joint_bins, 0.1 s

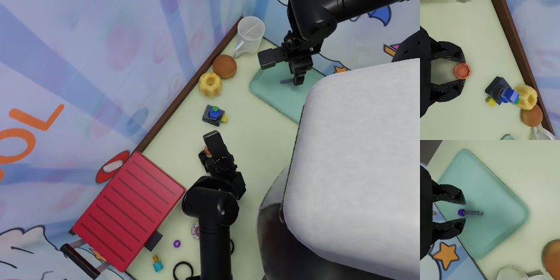R joints -22 -82 48 -127 -64 83 0, 182 -428 51, -15 -15 -98, 72 -69 0, 34. L joints -1 21 -47 -121 54 62 50, 283 -35 13, 47 -29 -83, -52 -85 0, 41. Camera 200 85 871, 12 -17 -98, -82 -58 0

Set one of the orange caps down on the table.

129 128 127 128 128 128 128 95 128 128 128 128 128 128 128 76
